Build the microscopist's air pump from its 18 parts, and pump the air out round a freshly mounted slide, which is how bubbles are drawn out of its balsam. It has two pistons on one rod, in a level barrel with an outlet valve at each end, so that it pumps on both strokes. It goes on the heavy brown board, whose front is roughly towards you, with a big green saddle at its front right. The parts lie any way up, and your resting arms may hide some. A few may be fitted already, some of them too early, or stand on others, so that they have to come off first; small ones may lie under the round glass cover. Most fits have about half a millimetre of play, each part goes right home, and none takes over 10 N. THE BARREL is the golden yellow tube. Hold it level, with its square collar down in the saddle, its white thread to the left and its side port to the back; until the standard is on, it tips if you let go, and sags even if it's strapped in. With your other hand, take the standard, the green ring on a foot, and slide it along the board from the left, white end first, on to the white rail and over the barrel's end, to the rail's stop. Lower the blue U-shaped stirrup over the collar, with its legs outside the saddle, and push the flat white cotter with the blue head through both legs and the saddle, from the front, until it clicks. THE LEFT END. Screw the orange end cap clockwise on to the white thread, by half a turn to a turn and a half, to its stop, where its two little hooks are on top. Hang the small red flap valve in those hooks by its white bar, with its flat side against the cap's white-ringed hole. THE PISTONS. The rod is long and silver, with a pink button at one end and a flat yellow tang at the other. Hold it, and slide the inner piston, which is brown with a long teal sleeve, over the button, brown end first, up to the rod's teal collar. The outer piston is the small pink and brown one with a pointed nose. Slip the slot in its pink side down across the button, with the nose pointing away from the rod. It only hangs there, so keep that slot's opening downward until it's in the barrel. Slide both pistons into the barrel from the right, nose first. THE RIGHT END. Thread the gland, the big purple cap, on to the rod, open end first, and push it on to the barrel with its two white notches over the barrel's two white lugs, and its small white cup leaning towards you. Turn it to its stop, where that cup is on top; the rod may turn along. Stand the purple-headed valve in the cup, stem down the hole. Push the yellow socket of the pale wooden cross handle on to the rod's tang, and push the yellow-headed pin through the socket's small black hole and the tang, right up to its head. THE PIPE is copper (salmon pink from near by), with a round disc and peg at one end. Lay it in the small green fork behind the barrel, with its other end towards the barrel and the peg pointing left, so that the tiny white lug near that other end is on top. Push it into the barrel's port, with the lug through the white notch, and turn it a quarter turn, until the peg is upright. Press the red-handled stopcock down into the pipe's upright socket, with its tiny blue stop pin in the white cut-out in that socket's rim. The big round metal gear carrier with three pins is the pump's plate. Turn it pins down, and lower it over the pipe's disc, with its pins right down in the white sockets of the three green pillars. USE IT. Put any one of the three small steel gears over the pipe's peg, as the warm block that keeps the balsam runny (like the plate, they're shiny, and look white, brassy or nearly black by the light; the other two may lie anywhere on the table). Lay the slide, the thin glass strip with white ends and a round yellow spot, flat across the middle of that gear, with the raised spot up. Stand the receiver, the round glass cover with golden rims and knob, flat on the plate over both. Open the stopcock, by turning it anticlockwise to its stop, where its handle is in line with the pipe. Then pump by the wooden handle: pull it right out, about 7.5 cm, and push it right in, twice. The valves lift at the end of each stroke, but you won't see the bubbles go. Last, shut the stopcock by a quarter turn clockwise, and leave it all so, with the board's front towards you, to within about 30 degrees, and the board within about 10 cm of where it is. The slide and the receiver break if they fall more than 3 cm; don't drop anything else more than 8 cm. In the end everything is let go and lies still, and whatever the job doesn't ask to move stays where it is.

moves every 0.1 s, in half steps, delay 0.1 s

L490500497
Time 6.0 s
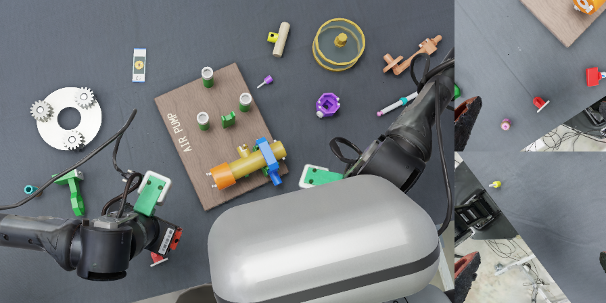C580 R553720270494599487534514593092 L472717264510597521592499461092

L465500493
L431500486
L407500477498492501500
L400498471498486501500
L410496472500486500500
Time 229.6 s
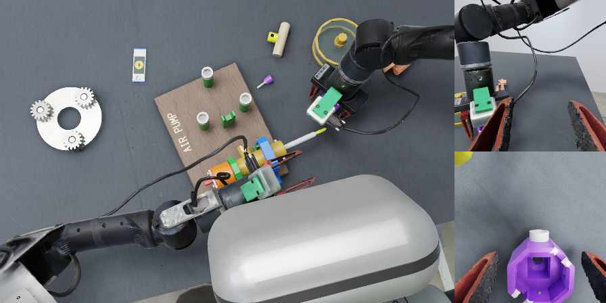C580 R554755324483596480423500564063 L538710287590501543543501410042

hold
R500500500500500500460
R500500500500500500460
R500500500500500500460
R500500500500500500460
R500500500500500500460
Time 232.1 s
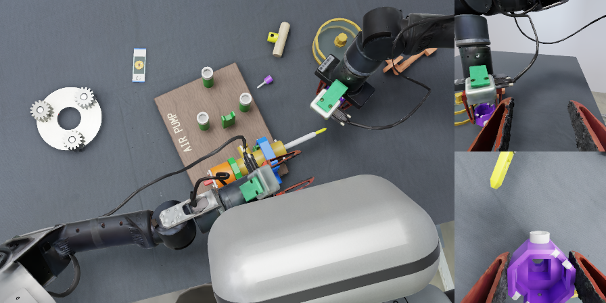C580 R554744325483597480423499564043 L536709287590501543543500410042

L426500484
L428508481501500504500
L446510486
L470506494
L490502499
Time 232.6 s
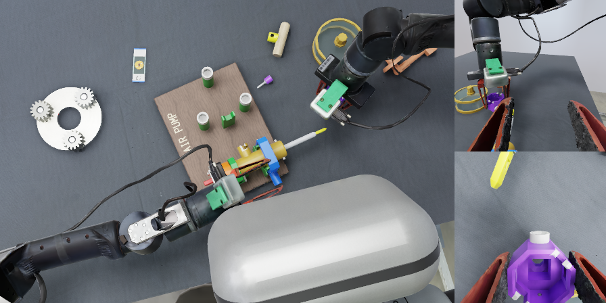C580 R554744325483597480423499564043 L523710283590501544544501410042

hold
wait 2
R477456484500480506490
R448378447502440517490
R446356438505428520490
R466414470507460512490
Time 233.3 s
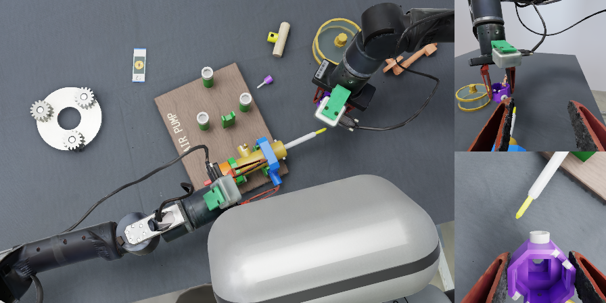C580 R548726316482595475408492538043 L523710283590501544544501410042

R488474497505490503490
hold
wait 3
R497500497500496500490
R490498489501484504490
R483492477502468509490
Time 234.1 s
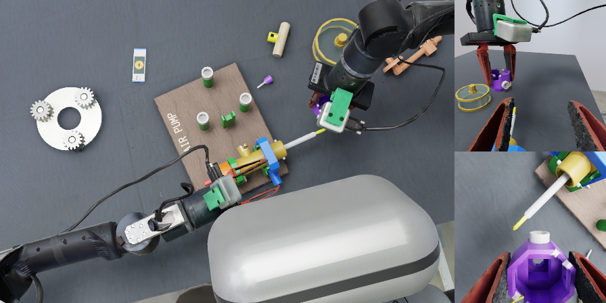C580 R546723315482595475405489529043 L523710283590501543543501410042

R476488465503456511490
R472484455503446513490
R470480451504440518490
R471478447503436519490
R475480446504436518490
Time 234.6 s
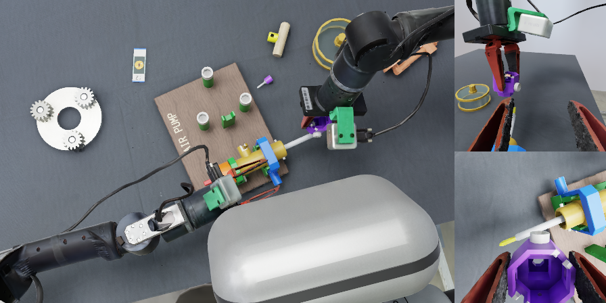C580 R541720304484594469405477481043 L523710283590501543543501410042

R476480448504438518490
R480482451504444518490
R484484459502452515490
R488486466501464511490
R491490479500478506490
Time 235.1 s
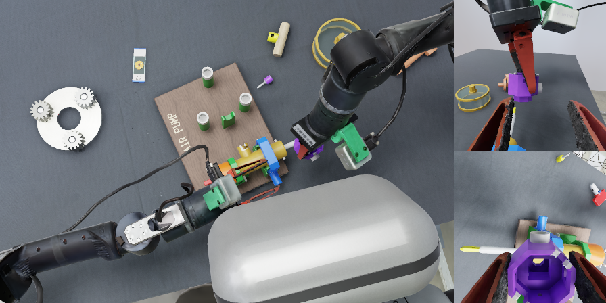C580 R537716294487593465427467440043 L523710283590501543543501410042

R494496490499490504490
R497498497
hold
hold
hold
L503500503500498500500
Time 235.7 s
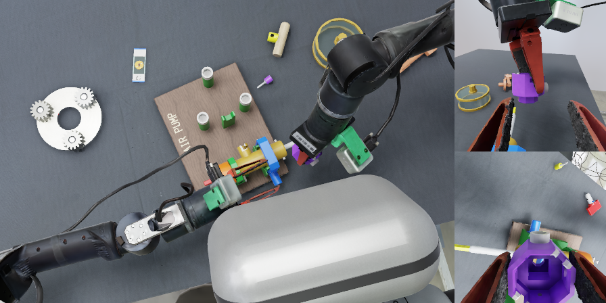C580 R537716293487592464430466437043 L523710283590501543543501410042

L510496509502492501500
L521492514502484499500
L531494514500480500500
L537502510499478502500
L538508504497480505500
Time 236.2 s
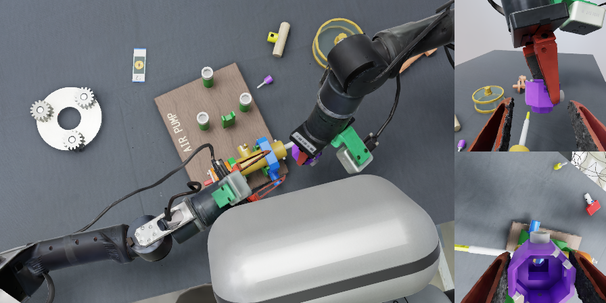C580 R537715293487592464430466437043 L526708288582502557557507418042

L536512497492484506500
L531512492492490506500
L523508492495494503500
L512504493
L505502495
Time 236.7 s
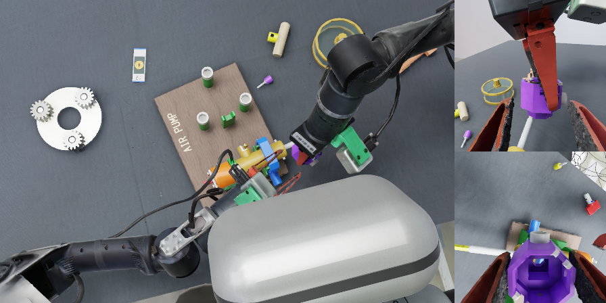C580 R537715293487592464430466437043 L531711288576508564564507423042

L503502497
L502504499
L502502499
hold
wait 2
L505502505499500502520
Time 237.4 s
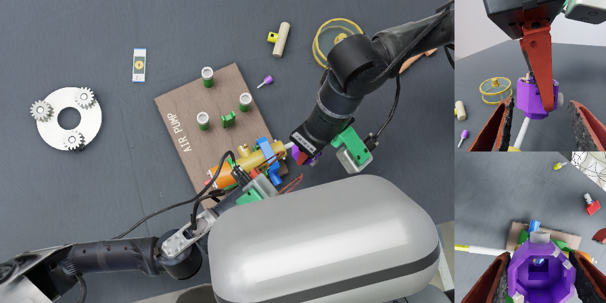C580 R537715293487592464430466437043 L531711288576509564564507423042

L509502513499500502520
L514498516502500501511
L514500518
L510498517
L509500515
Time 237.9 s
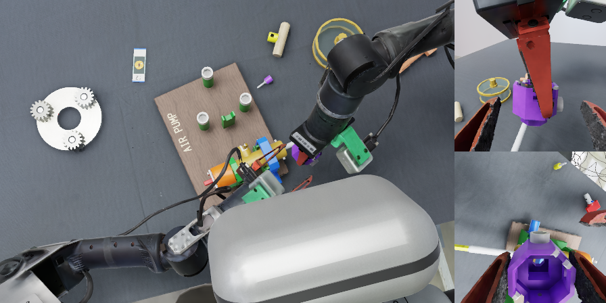C580 R537715293487592464430466437043 L534711290576509564564506423062

L509500515
L509500515
L509500515
L509500515
L507500512
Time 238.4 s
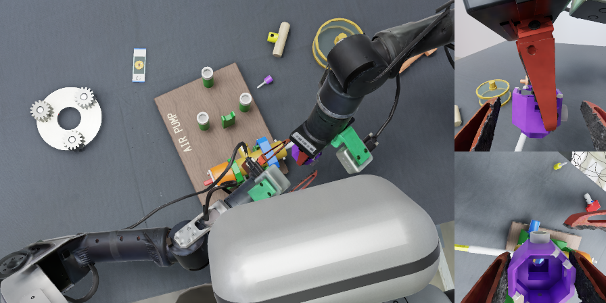C580 R537715293487592464430466437043 L536712292576509564564507423062

L506500510
L504500509
L503502511
L505502512
L505500512
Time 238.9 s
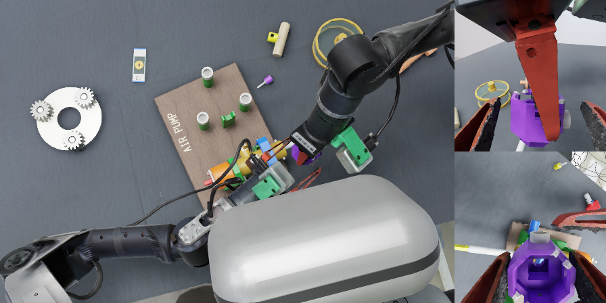C580 R537715293487592464430466437043 L538712293576509564564507423062

L506500510
L503500511
L503500511
L505500512
L505500512
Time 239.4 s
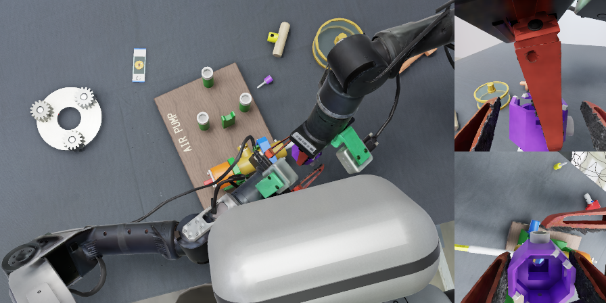C580 R537715293487592464430466437043 L539712294576509564564507423062

L506500510
L502500509
L500500506
L498500506
L498500506
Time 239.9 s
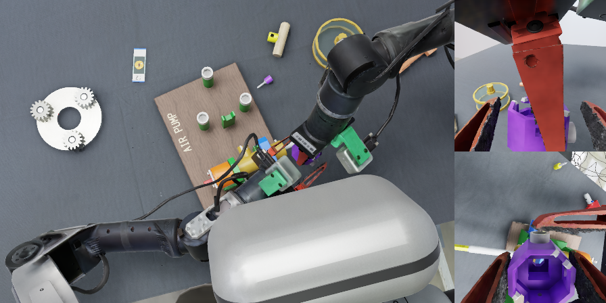C580 R537715293487592464430466437043 L540712295576509564564507423062

L498500506
L499500504
hold
L499500502499500502460
L499500502499500502460
L500498500502500501460
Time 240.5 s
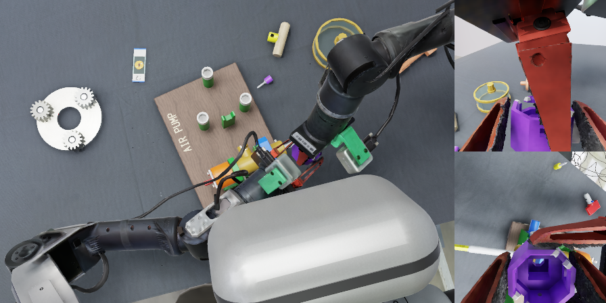C580 R537715293487592464430466437043 L540712296576510564564506423043

L500498500502500501460
L501500498502500501460
L501498498502500501460
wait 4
R501500498500500500520
R501500498500500500520
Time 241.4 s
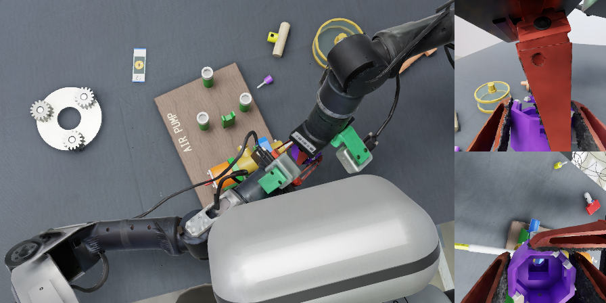C580 R537715293487592464430466437045 L540712296576509564564508424043

R500500500500500500516
hold
hold
hold
hold
R505478512
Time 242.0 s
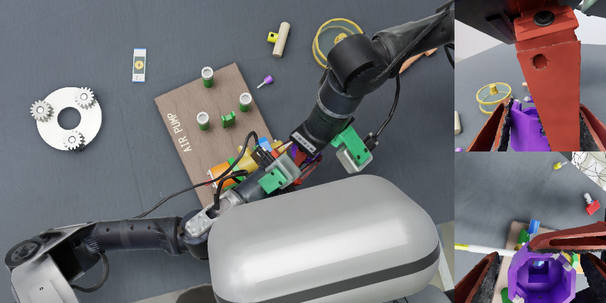C580 R537715293487592464430466437061 L540712296576509565564509424043

R508456523
R505430526
R506416524
R504444518
R500478515
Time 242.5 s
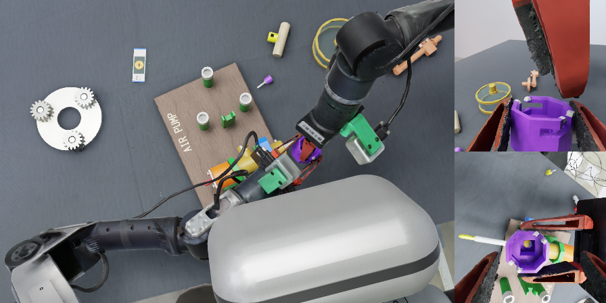C580 R537701295487592464431465436061 L540712296576509564564508424043

R500498506
R501500504
R501500504
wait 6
R531500508
R588500521
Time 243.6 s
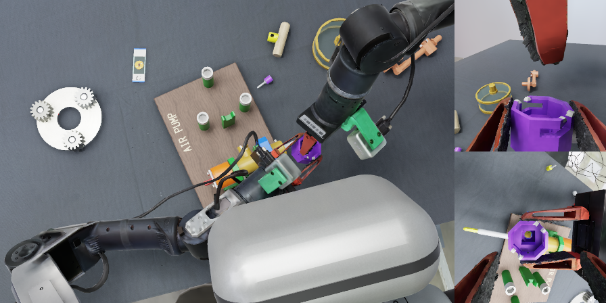C580 R539701297486592464431465436061 L540712296576509564564508424043

R605500524
R565500513
R520500503
R499500496
R499500496
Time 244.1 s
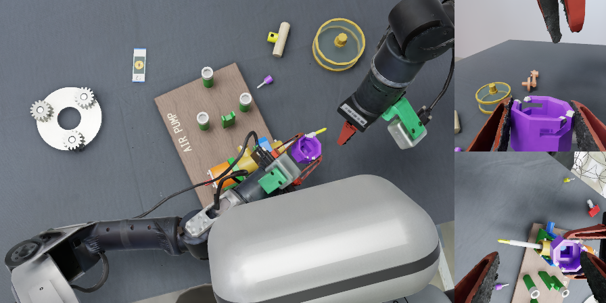C580 R553701300487592464430466438061 L540712296576509564564508424043

R499500496
R499500496
hold
L500500500498500499490
L500502500493496494490
L503500497489494489490
L506500493486492484490
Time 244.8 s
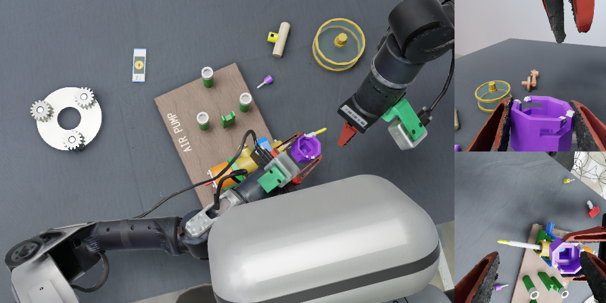C580 R553701300487592464430466437061 L539712297575510566566502425043

L509498490479488476490
L509500488475486471490
L510498484473484468490
L508496484470482463490
L509494482470480459490
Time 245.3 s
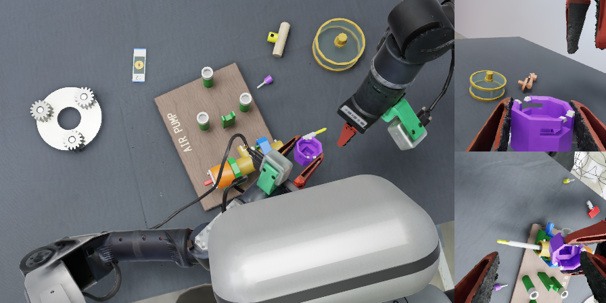C580 R553701300487592464430466437061 L540712295567506574572468438043

L505494481468480456490
L503494480467480452490
L501492482470478451490
L498492483470478451490
L497492481472478451490
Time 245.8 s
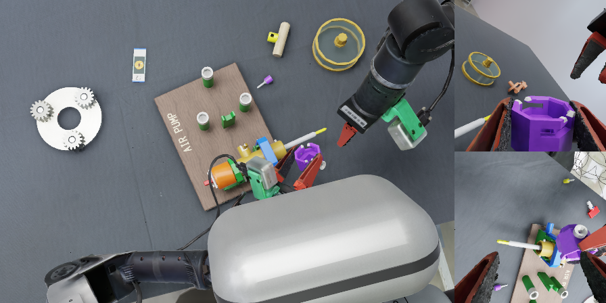C580 R552701300487592464430466437061 L539710293552504585558425468043

L492490483475478452490
L492492483477480455490
L492492483480482459490
L493494486483486464490
L493494488487488470490
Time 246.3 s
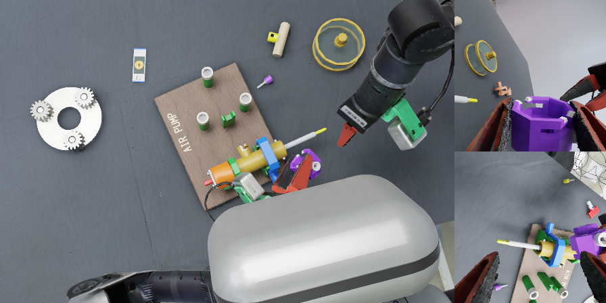C580 R552701300487592464430466437061 L536709290538504592528404492043

L494496492491490479490
L498498493493494486490
L501496496498498493490
L501496496
hold
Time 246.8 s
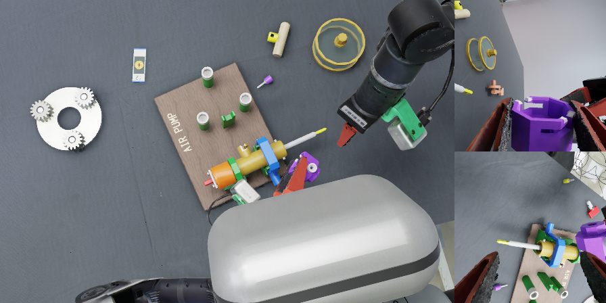C580 R552701300487592464430466437061 L535708289534504594519402498043

hold
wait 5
R502502492495500503500
R509510467479502509500
R516514438459510516500
R525516422442520522500
